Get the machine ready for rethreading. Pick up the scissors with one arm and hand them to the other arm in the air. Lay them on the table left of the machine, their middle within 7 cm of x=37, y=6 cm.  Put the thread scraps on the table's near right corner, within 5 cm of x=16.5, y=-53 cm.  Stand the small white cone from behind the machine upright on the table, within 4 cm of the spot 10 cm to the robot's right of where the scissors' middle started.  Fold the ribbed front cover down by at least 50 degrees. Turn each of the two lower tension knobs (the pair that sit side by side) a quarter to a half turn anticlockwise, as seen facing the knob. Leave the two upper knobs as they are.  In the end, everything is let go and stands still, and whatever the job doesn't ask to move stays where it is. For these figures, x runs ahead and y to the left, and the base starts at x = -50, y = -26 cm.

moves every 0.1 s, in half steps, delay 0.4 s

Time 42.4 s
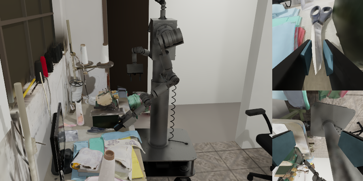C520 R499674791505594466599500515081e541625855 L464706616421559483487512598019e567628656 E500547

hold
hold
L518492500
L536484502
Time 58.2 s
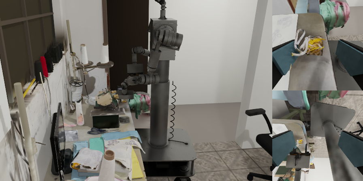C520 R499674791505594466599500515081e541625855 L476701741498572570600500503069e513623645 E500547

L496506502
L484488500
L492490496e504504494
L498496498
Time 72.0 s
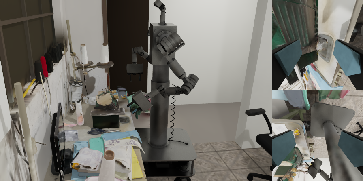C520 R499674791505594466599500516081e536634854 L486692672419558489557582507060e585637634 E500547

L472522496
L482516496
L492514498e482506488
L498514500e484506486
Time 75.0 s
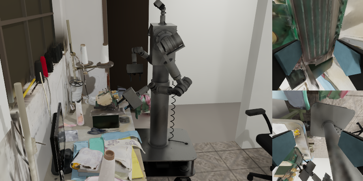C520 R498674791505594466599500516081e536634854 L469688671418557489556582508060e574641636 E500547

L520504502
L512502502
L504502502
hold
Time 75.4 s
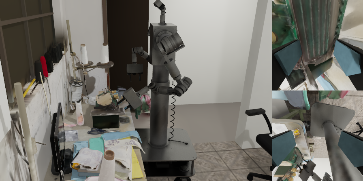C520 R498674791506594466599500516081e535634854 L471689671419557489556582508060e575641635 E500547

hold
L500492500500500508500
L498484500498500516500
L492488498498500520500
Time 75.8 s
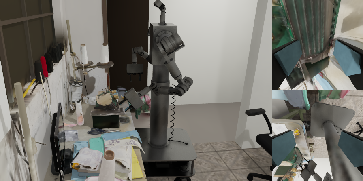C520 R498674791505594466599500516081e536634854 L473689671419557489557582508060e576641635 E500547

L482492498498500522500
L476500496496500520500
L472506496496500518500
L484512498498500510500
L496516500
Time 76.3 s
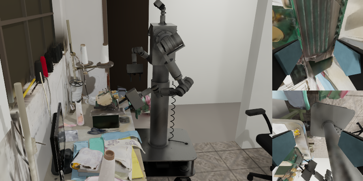C520 R499674791505594466599500516081e536634854 L472687671413547489547588508060e576641633 E500547

L500516500
L500514500
L500514498
L500514498
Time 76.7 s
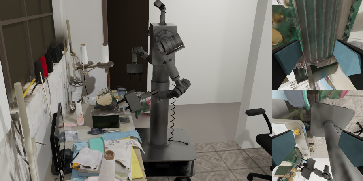C520 R499674791505594466599500516081e536634854 L468688671408538488537593506060e571642632 E500547

L504512498
L506510498
L508508498
L510506498
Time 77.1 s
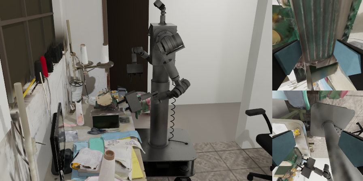C520 R498674791506594466599500516081e535634854 L468689671408536488536593506060e570642632 E500547

L508506498
L504506500
hold
hold
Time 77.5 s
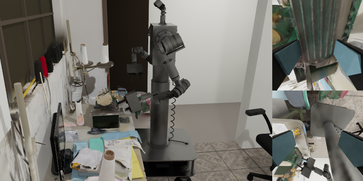C520 R499674791506594466599500516081e535634854 L468689671407536487535593506061e570642632 E500547

hold
L512492496500500494500
L524484492502500488500
L520478476500502480500
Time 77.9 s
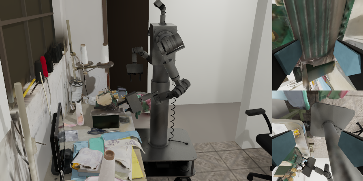C520 R499674791505594466599500516081e536634855 L469691671408537487537593506060e572642632 E500547

L513472462496504474500
L501476458494504476500
L491484460492506480500
L492492478496504490500
L498498494
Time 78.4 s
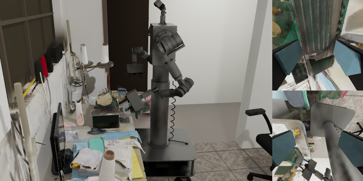C520 R499674791505594466599500516081e536634855 L472687667413548488548588504060e576640630 E500547

hold
hold
hold
L488504526504496508500
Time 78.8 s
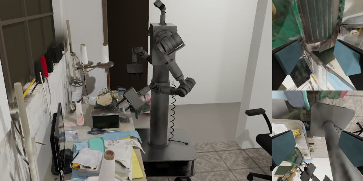C520 R499674791505594466599500516081e536634855 L472684661419557489558582499060e579640629 E500547

L477508550508494514500
L475510550508494512500
L477510538508496510500
L486514520504498506500
L496516506
L500516500
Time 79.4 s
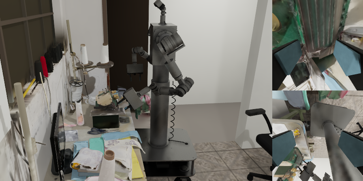C520 R499674791505594466599500516081e536634855 L469686668415552488552585505060e576641633 E500547

L500516500
L500516500
L500500500 B500500500
L500500500500500500500
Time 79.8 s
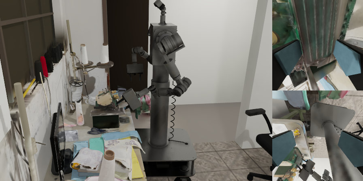C520 R499674791505594466599500516081e536634855 L467688671414549488549587507060e573641635 E500547

L500506492
L498494498
hold
hold
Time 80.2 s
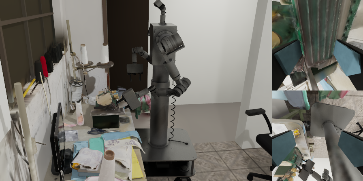C520 R499674791505594466599500516081e536634854 L466688671413548489548587508060e573642635 E500547

hold
L500504498
L500504498498502498500
L502504500
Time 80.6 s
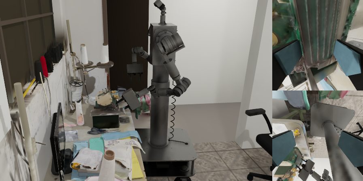C520 R499674791505594466599500516081e536634854 L466687671414549488548587508060e573642635 E500547

L502506500
L502504500
L502502502
L504504502
L506504500
L506504500
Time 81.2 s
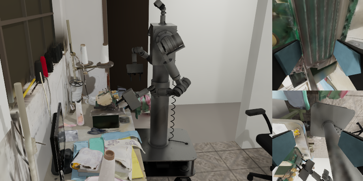C520 R499674791505594466599500516081e536634854 L466688671414549489549587508060e573642635 E500547

L506504500
L504504500e494502492
L502504500e494502492
hold
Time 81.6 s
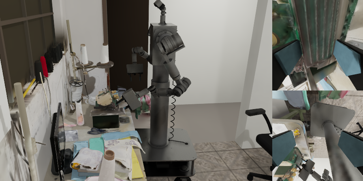C520 R499674791505594466599500516081e536634854 L467688671414549489548587508060e573642635 E500547

L502504500
hold
hold
hold
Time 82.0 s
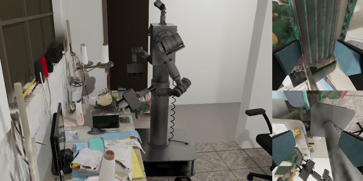C520 R499674791505594466599500516081e536634855 L467688671414549489548587508060e572642634 E500547

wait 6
L504504500
L506504500
L508504502
L508504502
L508504500
L508504500
L504504500
L502504500
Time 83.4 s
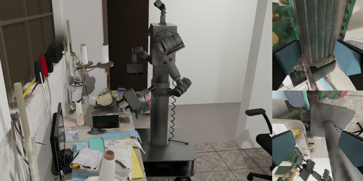C520 R499674791505594466599500516081e536634855 L468688671413549489548587508060e573642634 E500547

L502504500
L502504500
L502504500
L502504500
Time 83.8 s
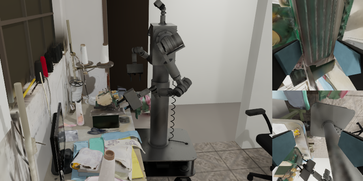C520 R499674791505594466599500516081e536634855 L469688671413549489548587508060e574641634 E500547

hold
L502504500
L502504500
L502504500
L502504500
L502504500
L502504500
L506504500
L510502502
L512504502
L512504502
L514504502
L516504502
L516504502
L516506502
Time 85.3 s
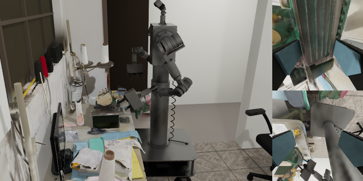C520 R499674791505594466599500516081e536634855 L471688672413549489548587508060e575641634 E500547

L514506502
L514506502
L510504500
L504504500
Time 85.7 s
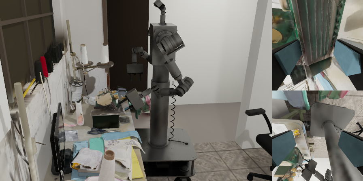C520 R499674791505594466599500516081e536634855 L474688672414549489548587508060e577641634 E500547

hold
hold
hold
hold
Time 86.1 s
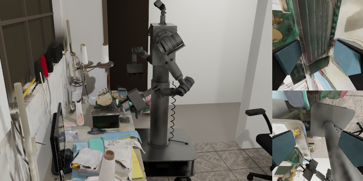C520 R499674791505594466599500516081e536634855 L475688673414549489548587508060e578640634 E500547

L500484498500500494500
L498466496500500488500
L486484496502500488500
L476508498504500490500
L488512498
L506512500
L522516502
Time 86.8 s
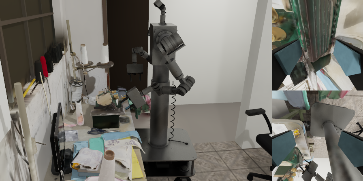C520 R499674791505594466599500516081e536634855 L475686672417555489554584507060e579640635 E500547

L534518504
L538520507
L540522507
L536522505
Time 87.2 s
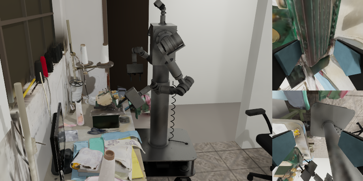C520 R499674791505594466599500516081e536634855 L475688672418557489556582508060e579640635 E500547

L534522504
L528518504
L526518502
L520516502
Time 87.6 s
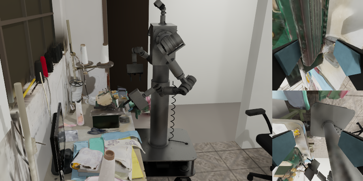C520 R499674791505594466599500516081e536634855 L483692673419557490556582508060e582639634 E500547

L516514502
L508508502
hold
hold
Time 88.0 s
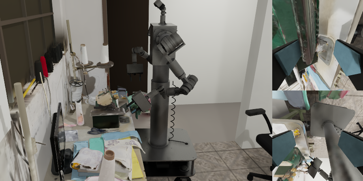C520 R499674791505594466599500516081e536634855 L488696674419557490557582508060e584638634 E500547

hold
L504482500
L508464500
L514440508
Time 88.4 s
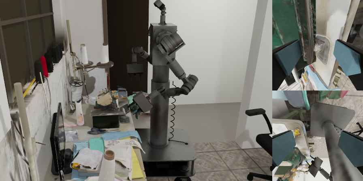C520 R499674791505594466599500516081e536634855 L489697674419557490557582508060e585637633 E500547

L518422514
L508430514e542478535
L496446512e531482538
L498472504
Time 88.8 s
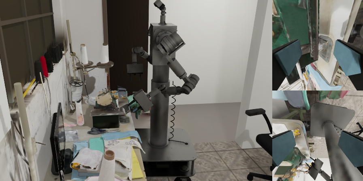C520 R499674791505594466599500516081e536634855 L491689674419557490557582507060e589636635 E500547

L500494500
hold
hold
hold
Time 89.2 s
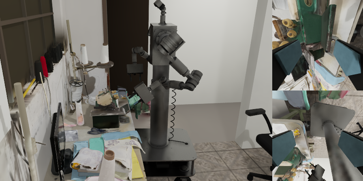C520 R499674791505594466599500516081e536634855 L491677676419557489556582508060e594633639 E500547

L488492508484508504470
L474482518470518508470
L456468531452530513484
L443460541436538519495
L433466539430540517500
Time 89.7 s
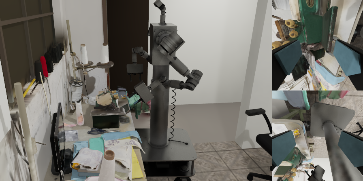C520 R499674791505594466599500516081e536634855 L491677677418556489556583502046e593633641 E500547

L430474531430538513500e450520513
L438492515442528505500e458516509
L448512499454520499500
L470508498476510500500
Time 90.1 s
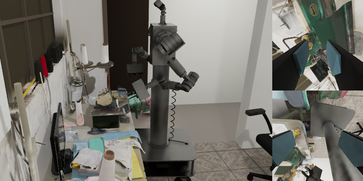C520 R499674791505594466599500516081e536634855 L480670685410542490541577452030e585637643 E500547

L492502498
hold
hold
hold
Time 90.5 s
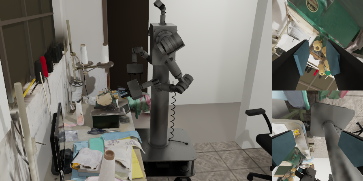C520 R499674791505594466599500516081e536634855 L469669686407536492529557423030e577640644 E500547

L488504498
L476506496502502500500
L474506496
L476508498
L486506500
L496502500
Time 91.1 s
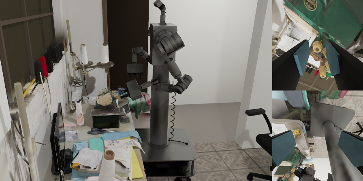C520 R499674791505594466599500516081e536634855 L468670686407537492529557423030e576640644 E500547

hold
hold
L500500500500500500495
L500500500500500500495
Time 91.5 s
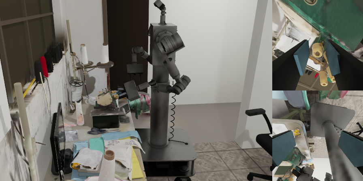C520 R499674791505594466599500516081e536634855 L464671685407536493529557423030e573641644 E500547

L500500500500500500493
L500500500500500500493
L500502500500500500493
L500502500500500500493
L500500500500500500493
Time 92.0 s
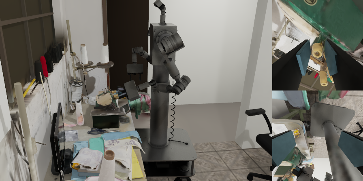C520 R499674791505594466599500516081e536634855 L464671685407536493529557423023e573641644 E500547

L500500500500500500495
L500502500500500500506
L500502500516494502500
L500498500532486502500
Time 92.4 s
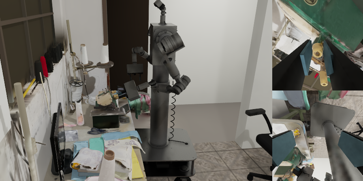C520 R499674791505594466599500516081e536634855 L464671686407536493529557423020e573641644 E500547

L500498502548480505500
L498498502564476507500
L498498502566474505500
L498498500566474505500
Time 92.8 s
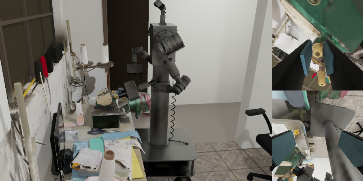C520 R499674791505594466599500516081e536634855 L464671686407536493530564430020e573641644 E500547

L498498500568474505500e492504494
L498498500568474505500e490504494
L498498502566474507500
L500498498566474507500
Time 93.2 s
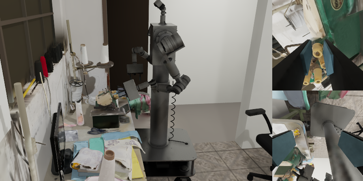C520 R499674791505594466599500516081e536634855 L464670686407536493536591480020e573641645 E500547

L500498498568474505500
L498500496568474505500
L498500496566474505500
L500500496566474505500
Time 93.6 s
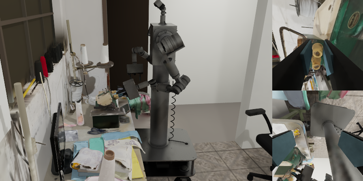C520 R499674791505594466599500516081e536634854 L463668686407535493530589535020e573641645 E500547

L500502496552478505500e492504492
L500502496538484503500e488506490
L500502502520494500500
hold
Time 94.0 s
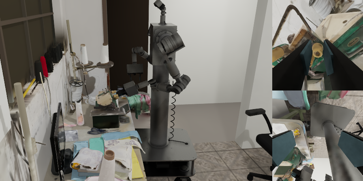C520 R499674791506594466599500516081e536634854 L463667685407535492515559579020e573641645 E500547

hold
hold
L500502500500500500514
L500502500500500500507
